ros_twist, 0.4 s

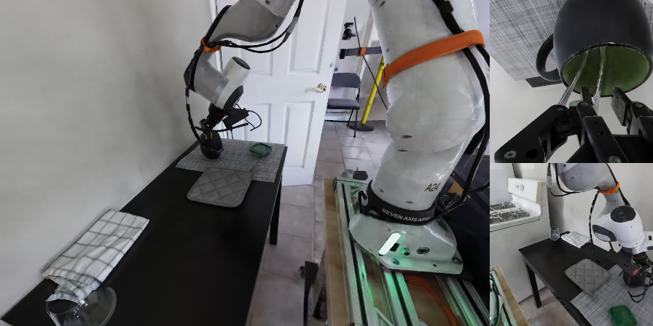R 637 -317 133, 57 -17 -81, 28 96 0, 24. Camera 212 417 479, 28 -80 -54, -95 -30 -4

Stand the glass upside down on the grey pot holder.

twist: {linear: {x: -0.059, y: 0.143, z: 0.077}, angular: {x: 0.00, y: 0.15, z: 0.37}}
gripper: {position: 0.031}
